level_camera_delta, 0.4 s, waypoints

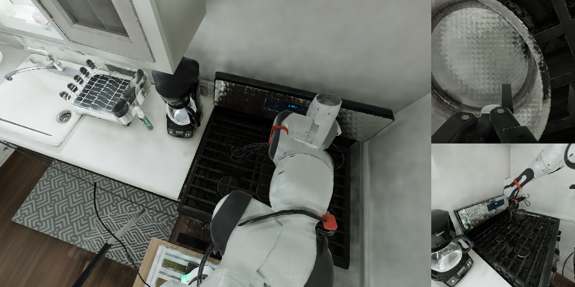R 392 790 295, 16 98 -13, -72 21 66, 46. Camera 902, -1 92 40, 100 1 0

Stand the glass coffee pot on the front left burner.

R451440508507516511499
